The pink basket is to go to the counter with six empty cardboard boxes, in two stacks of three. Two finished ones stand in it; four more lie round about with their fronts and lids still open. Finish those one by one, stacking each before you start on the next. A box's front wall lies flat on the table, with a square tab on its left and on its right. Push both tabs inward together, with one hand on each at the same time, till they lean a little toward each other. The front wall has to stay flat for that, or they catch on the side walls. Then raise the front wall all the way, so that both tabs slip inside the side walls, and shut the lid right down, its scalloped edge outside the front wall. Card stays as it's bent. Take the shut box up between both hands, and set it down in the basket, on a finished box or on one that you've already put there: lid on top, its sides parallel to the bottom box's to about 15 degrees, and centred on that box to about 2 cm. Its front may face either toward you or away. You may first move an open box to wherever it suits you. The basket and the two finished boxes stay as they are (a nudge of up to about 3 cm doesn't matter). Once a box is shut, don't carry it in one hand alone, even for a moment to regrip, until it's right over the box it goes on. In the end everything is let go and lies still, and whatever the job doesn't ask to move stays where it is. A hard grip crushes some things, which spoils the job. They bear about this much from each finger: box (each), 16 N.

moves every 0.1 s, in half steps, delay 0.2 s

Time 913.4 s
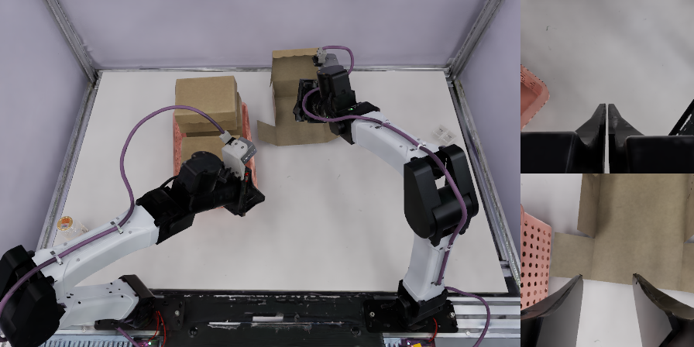C560 R525705416470556577595525518045 L499699350573548549567466434002

R560542525497510475500 L538538511516482501500
R562544524496510473500 L534534515518480500500
R560544525498510472500 L536530516519480498500
R564544532498510472500 L548536508519482498500
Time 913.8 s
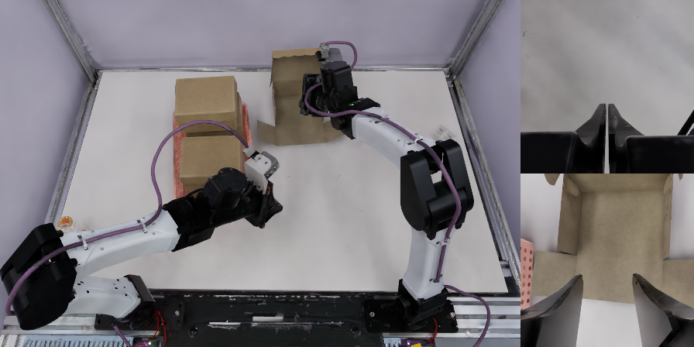C560 R529706422476554581597519516045 L509705346573547549566471430002

R560546525497508475500 L536538510515482499500
R556548520495508476500 L525530515514480498500
R549548514496508478500 L517518521516478497500
R542546513494508478500 L515514517515480495500
